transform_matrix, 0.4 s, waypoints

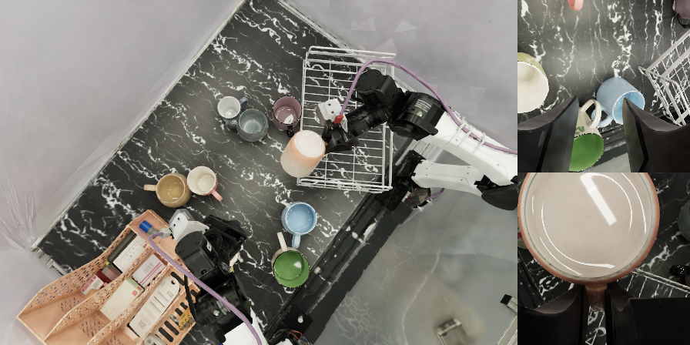R 266 -159 244, 40 79 -47, 81 -54 -22, 13. L 320 134 249, 45 -39 -81, -3 -91 42, 39. Camera 278 68 1057, 9 -10 -99, -78 -62 0
right matrix: 0.428 0.811 0.398 0.266 0.295 -0.542 0.787 -0.159 0.854 -0.219 -0.472 0.244; gripper: 0.013
left matrix: 0.895 -0.027 0.446 0.320 0.165 -0.907 -0.387 0.134 0.415 0.419 -0.808 0.249; gripper: 0.039

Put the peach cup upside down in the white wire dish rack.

right matrix: 0.280 0.934 0.223 0.237 0.579 -0.349 0.737 -0.204 0.766 -0.077 -0.638 0.218; gripper: 0.001
left matrix: 0.940 -0.046 0.337 0.299 -0.029 -0.998 -0.055 0.168 0.339 0.041 -0.940 0.195; gripper: 0.040
